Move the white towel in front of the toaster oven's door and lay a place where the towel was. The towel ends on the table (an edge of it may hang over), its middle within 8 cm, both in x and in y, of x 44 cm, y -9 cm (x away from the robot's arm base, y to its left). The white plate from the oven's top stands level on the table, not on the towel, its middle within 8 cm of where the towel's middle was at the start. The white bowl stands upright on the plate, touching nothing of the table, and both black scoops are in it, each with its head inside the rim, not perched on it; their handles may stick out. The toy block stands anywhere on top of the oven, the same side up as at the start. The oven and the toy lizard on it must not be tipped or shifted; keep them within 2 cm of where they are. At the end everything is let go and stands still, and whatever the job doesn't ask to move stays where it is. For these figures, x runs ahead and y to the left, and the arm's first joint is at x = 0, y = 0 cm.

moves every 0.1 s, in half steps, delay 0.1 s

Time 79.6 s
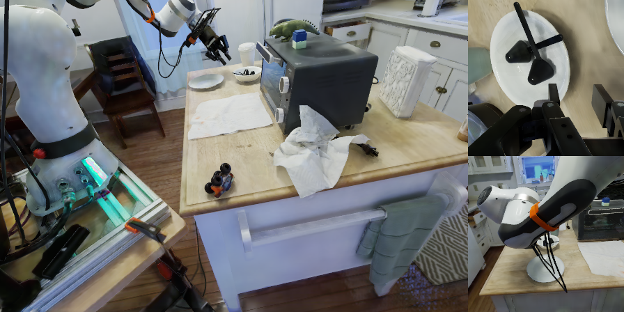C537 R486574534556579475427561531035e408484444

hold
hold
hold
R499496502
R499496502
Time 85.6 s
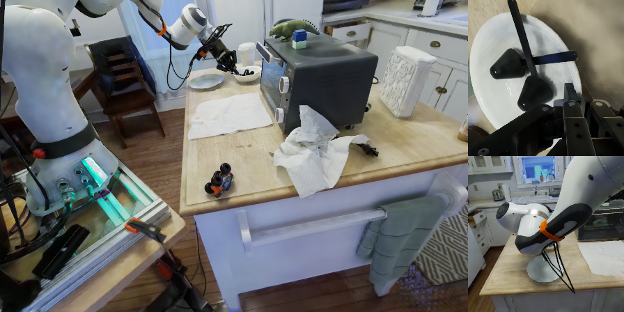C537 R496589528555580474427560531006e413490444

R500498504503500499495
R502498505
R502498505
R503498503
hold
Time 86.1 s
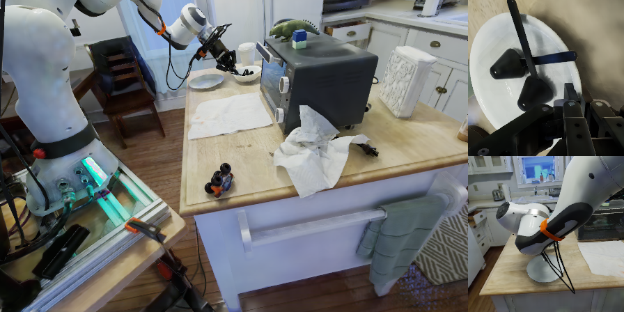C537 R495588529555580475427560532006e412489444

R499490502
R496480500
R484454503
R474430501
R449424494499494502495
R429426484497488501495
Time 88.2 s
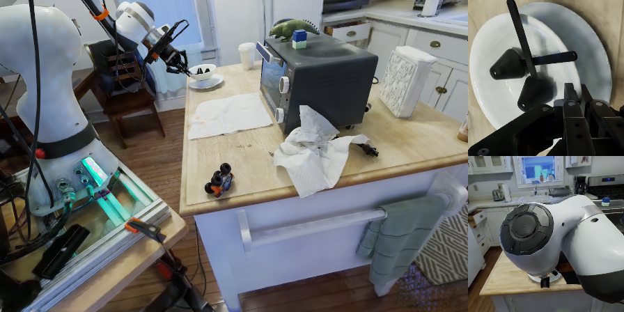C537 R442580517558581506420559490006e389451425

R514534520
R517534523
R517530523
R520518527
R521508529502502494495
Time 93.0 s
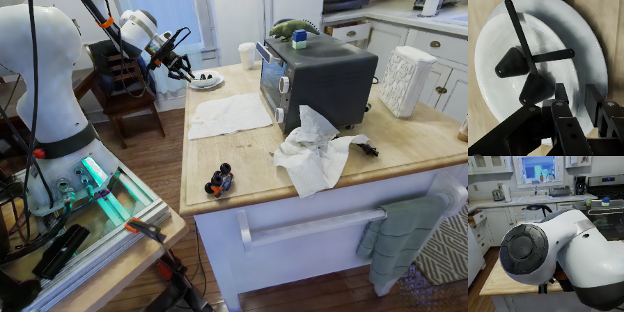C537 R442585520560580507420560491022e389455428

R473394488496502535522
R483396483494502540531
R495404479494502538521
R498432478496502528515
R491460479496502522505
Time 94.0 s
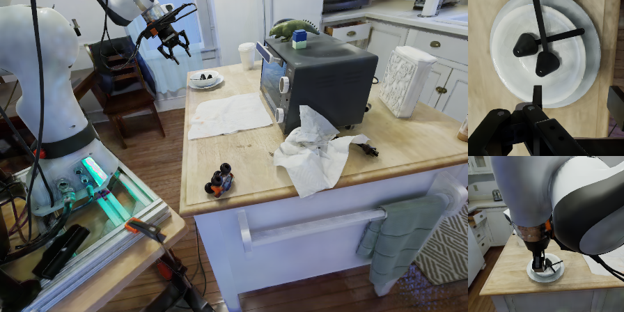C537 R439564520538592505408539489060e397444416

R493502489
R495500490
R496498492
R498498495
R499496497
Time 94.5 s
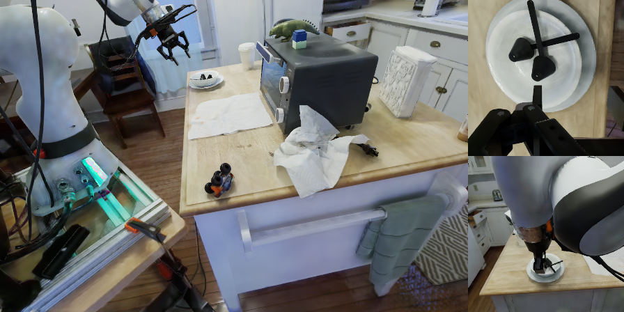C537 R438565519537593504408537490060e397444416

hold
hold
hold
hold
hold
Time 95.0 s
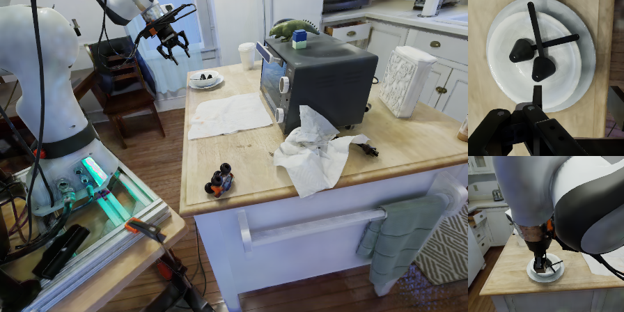C537 R438564519537593504408537490060e397443415

hold
hold
hold
hold
hold
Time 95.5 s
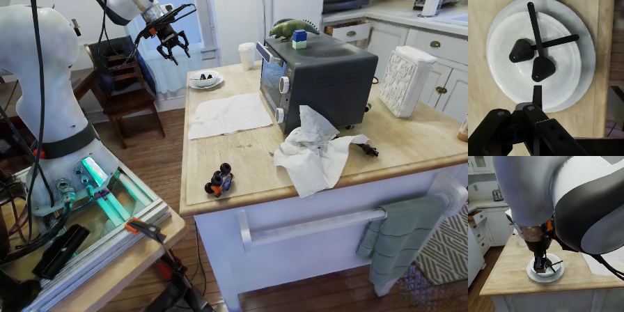C537 R438564519537593504408537490060e397443415

hold
hold
hold
hold
hold
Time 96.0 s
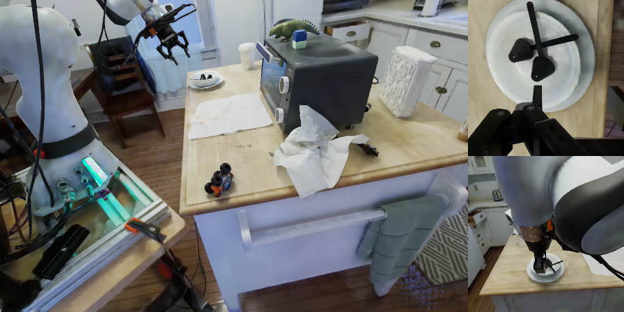C537 R438564519537593504408537490060e397443415

done
